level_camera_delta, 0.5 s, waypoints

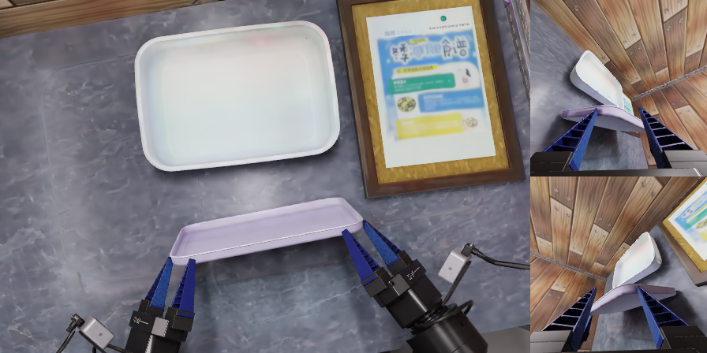R 139 804 9, -54 13 83, 50 85 19, 77. L -130 807 -41, 22 14 97, 53 -85 0, 77. Camera 1011, 0 99 11, 100 0 0

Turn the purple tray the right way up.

R503550442468497496497 L513548448469501493498
